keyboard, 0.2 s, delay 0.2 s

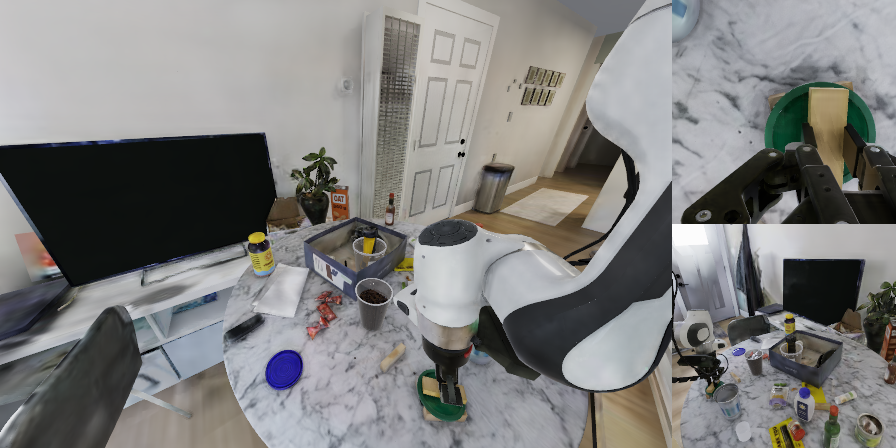R 199 474 225, 17 98 -5, -25 -1 -97, 25. Camera 530, -1 44 90, 100 3 0

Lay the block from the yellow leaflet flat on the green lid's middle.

> x25
